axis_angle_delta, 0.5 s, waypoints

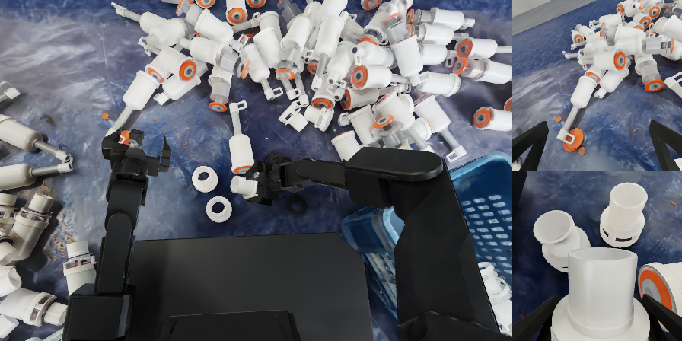R 343 -39 93, 0 74 -68, 100 -3 -4, 80. L 435 224 286, 92 0 -39, -12 -95 -29, 99. Camera 162 -11 955, 26 -6 -96, -4 -100 5

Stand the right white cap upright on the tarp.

right position: -0.3 1.9 -0.7; rotation: 0.73 -0.34 0.60 5.0; gripper: 7.7
